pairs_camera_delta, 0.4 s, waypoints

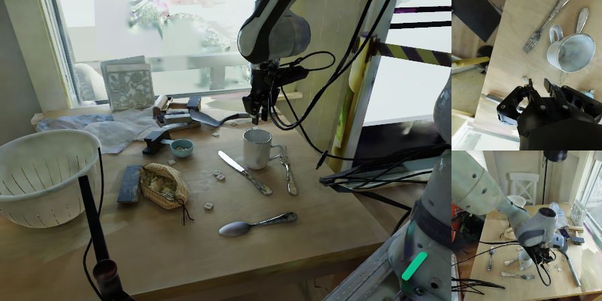R 107 -99 995, 0 83 55, -77 35 -53, 37. Camera 558, 0 -84 -54

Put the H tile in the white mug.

position x=+4 y=+24 z=+71 rotation rx=-0.6 ry=-5.0 rz=-3.3 grip=+1
